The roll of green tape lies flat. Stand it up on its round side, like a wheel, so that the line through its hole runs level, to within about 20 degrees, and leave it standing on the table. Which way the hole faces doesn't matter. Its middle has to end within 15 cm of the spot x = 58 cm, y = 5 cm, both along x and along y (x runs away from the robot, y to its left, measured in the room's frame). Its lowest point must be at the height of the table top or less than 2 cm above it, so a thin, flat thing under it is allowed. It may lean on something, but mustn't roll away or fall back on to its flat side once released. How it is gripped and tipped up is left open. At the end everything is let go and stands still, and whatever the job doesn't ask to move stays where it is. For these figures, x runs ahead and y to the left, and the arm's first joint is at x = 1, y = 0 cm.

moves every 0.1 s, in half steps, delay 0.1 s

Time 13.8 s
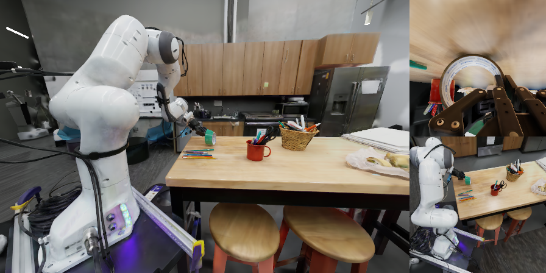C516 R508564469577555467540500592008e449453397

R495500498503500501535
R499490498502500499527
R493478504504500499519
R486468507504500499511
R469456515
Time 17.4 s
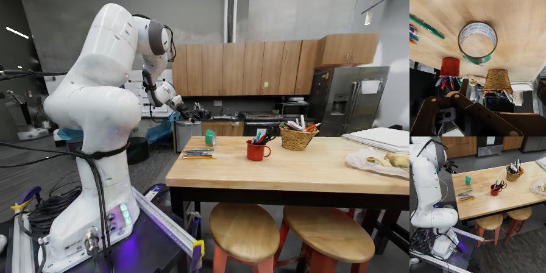C516 R489539476576555467539501592085e439446392

hold
hold
hold
hold
hold
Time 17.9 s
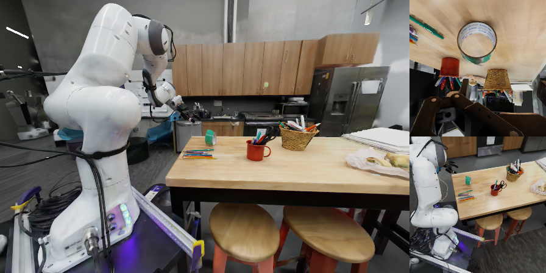C516 R489539476576556467539500592085e439446392

hold
hold
hold
hold
hold
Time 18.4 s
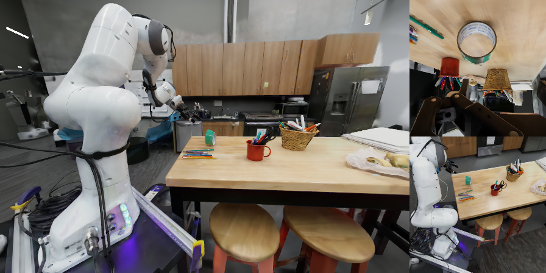C516 R489539476576556467539500592085e439446392

done
